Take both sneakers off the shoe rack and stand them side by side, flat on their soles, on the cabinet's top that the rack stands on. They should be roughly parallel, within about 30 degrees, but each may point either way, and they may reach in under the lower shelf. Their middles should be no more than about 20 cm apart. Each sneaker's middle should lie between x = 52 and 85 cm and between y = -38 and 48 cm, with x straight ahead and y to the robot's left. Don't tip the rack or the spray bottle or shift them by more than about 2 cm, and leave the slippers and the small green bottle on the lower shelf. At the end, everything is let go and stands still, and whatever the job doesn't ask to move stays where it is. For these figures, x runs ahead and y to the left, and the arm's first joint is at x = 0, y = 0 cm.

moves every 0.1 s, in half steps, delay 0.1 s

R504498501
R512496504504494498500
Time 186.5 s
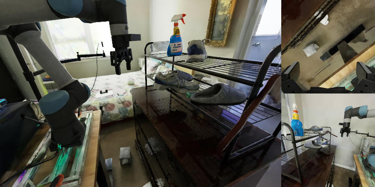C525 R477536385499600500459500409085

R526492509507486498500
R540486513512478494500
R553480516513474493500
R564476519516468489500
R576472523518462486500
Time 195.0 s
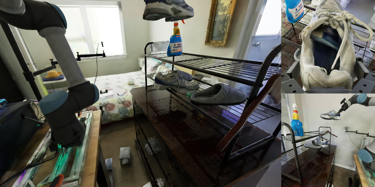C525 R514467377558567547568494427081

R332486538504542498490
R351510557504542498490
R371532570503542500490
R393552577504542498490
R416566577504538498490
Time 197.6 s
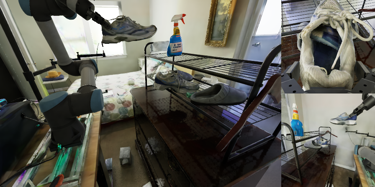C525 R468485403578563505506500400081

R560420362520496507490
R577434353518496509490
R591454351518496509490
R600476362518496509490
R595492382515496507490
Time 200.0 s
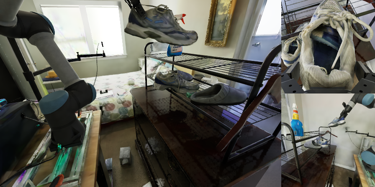C525 R505485372557582503502502400081

R528506582485514486490
R522500580489512482490
R515496572493510482490
R509496557497508485490
R503498535499506492490
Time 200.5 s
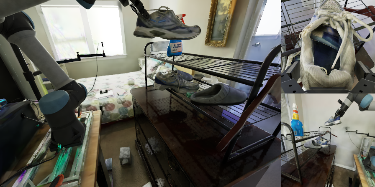C525 R510484388565575490493493401081

R502502514
R500504503
hold
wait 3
R492512514
R465538549503496500490
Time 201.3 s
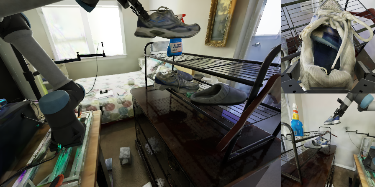C525 R511484393568573488490493401081

R426574594506492502490
R383606627509488502490
R350630637512486501490
R329640626512484501490
R322638601510484500490
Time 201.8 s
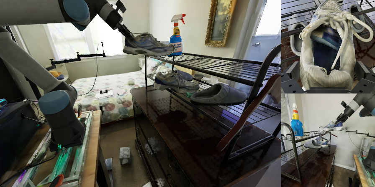C525 R492502413567574496496498400081

R335624571508486499490
R366598544508488499490
R415562523506492499490
R461526508
R492506501
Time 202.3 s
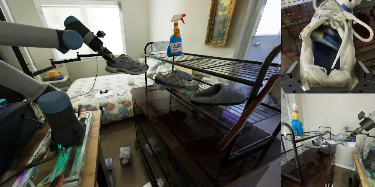C525 R458529429567574508507505400081

hold
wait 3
R504510505500502500490
R512540517496506502490
R520582533490512503490
R522622544484516501490
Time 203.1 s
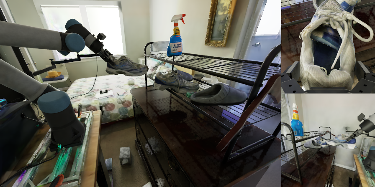C525 R459534432567574506505504400081

R515650547482516497490
R501662541482516494490
R487658530482514491490
R478640519483512489490
R477610507486508489490
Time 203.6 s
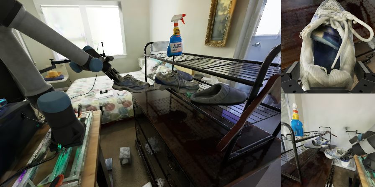C525 R460564440569572489493492401081

R482568501492504491490
R490530500496502495490
R497508500
hold
hold
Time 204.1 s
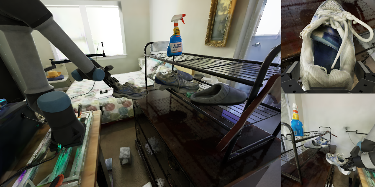C525 R457579441572567482489486402081

hold
R520504513502500501490
R574514539506502502490
R647534564510506503490
R711554570513506500490
R736568550512506497490
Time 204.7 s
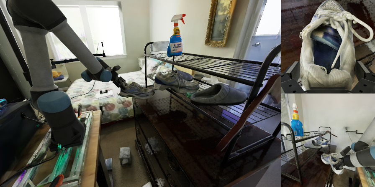C525 R474583449571568483487490401081

R717568522509504494490
R650552504506502495490
R570526498
R517506498
hold
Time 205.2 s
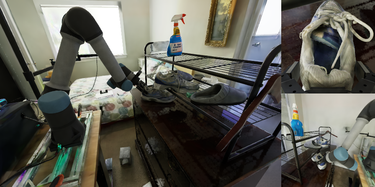C525 R509594453573567486484496401081

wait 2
R502500501
R502502501
R502504501
R500506500
R500508500
R500508500
R500508500
R500500500
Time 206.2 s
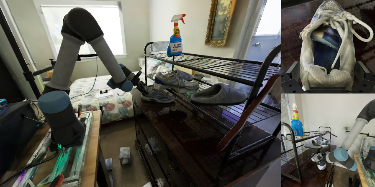C525 R510595453573567486485496401081

hold
hold
hold
hold
R500502500500500500514
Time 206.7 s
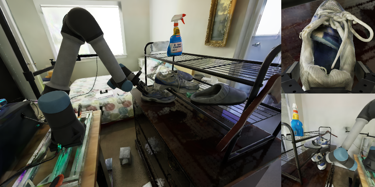C525 R510595453573567486485496401081

R500500500
R493492502
R485482503
R460450507
R437422510
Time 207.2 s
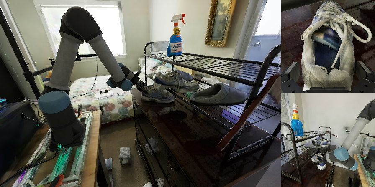C525 R508593454573567486485496401085

R422402513
R422402513
R451440508
R479476501
R497502498
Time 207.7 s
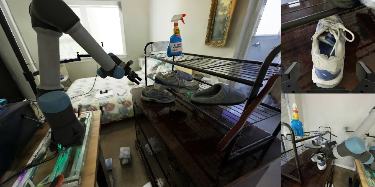C525 R494575456573567486485496401085

R497502498
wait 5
R517480485503504500500
R558434441507512498500
R599376384512520497500
R614340341516526495500
R595342336515524494500
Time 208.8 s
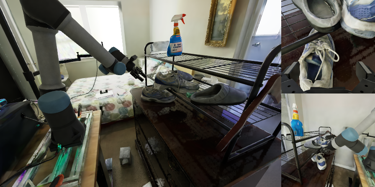C525 R503565446573567484478500402085

R561386378510518493500
R528444441504508495500
R508484486
R502496501
R502496501
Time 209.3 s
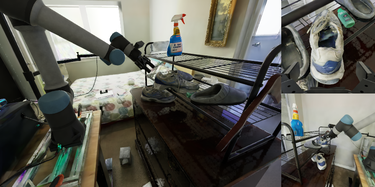C525 R515543423573565479467508406085

R502496501
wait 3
R510508497
R518516496503500500500
R523522493
R520520493
R520522490502500501500
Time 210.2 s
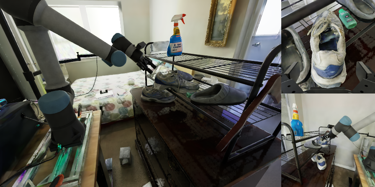C525 R519545422573565480467509406085

R522524491
R523526490503498500500
R520524493
R520524493
R520526493
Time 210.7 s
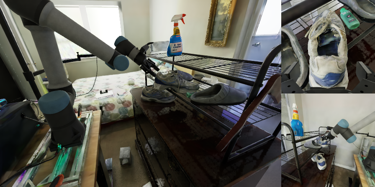C525 R523549421574565482468511406085

R523526493
R520522493
R522522494
R522522494
R522522494
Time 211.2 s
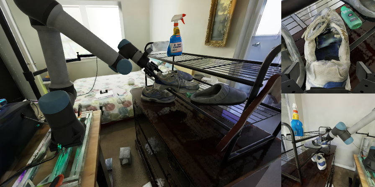C525 R528554419574565482468511406085

R519518495
R515514497
R512512497
R510510497
R507508498502500501460
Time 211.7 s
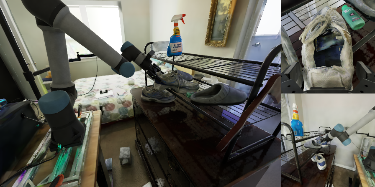C525 R532557419574565482468510406085

R504506498502500501460
R504504498502500501460
R501504498500502500460
R501504498500502500460
R501504498500500500460
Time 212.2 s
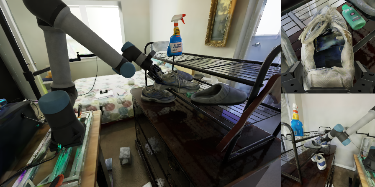C525 R532558418573566483468511406075

R501494498
R500484500
R488470503
R477458507
R481468505
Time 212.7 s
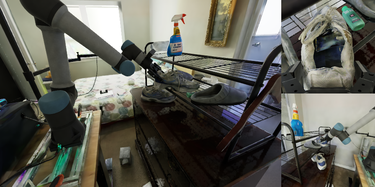C525 R531555419573566483468511406075

R490484503
hold
hold
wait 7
R480502497497500498490
R429510484490502493490
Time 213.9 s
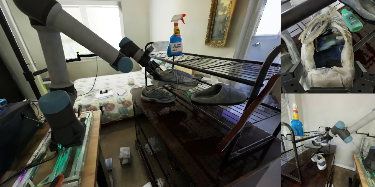C525 R529552419573566482468511406075

R365518465484502488490
R327522446482502484490
R331520441482500484490
R380514453487500487490
R443506476494500495490
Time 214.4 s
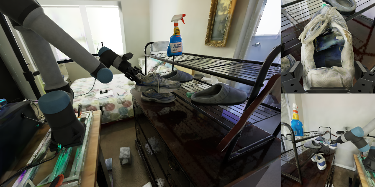C525 R501555411579556475467504406075

R488502493
hold
hold
hold
R494534501500500503490
R476600499503500512490
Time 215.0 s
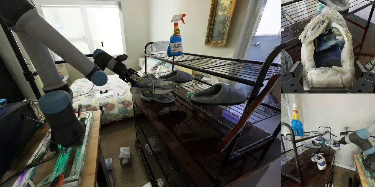C525 R494556408580554474467503406075

R452656496505498519490
R449640494505498519490
R471574495504500511490
R492520497
hold
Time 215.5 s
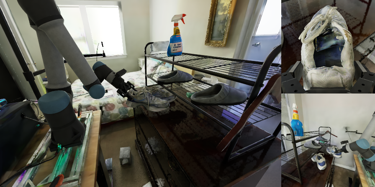C525 R487580407574563476468502405075

hold
hold
R514506505500498500490
R549518515500492500490
R595534527501484498490
R628550530500480497490
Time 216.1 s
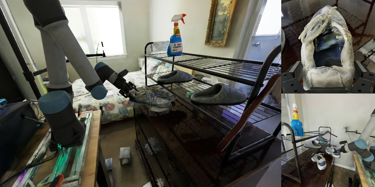C525 R492582409575563478470503405075

R633560523498478493490
R617560511496480492490
R578544504498486493490
R537520501498494499490
R510504500
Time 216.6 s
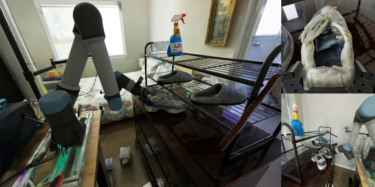C525 R516593412580559489484502401075

hold
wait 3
R500502500
R500504500
R500506500
R500506500
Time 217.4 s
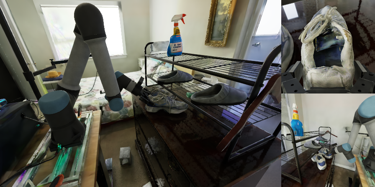C525 R517594412580559489484502401075

R500506500
R500506500
R500506500
R500506500
R500506500
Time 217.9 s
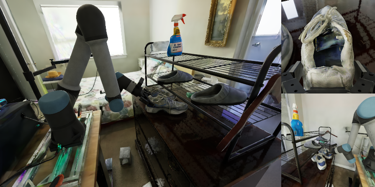C525 R517595412580559489484502401075

R500500500
hold
hold
hold
R500502500500500500514
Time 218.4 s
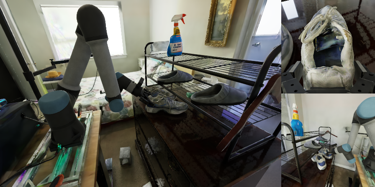C525 R517595412580559489484502401075

R498500499500500500510
R492490501500500500510
R486482502500500500507
R462454506
R444434508
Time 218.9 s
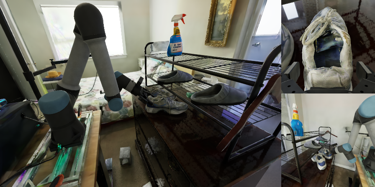C525 R515592413580559489484502401085

R432416511
R433416509
R432416511
R430416509
R455450506
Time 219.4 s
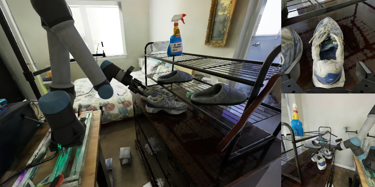C525 R501574415580559489484502401084

R479480501
R498504499
hold
hold
hold
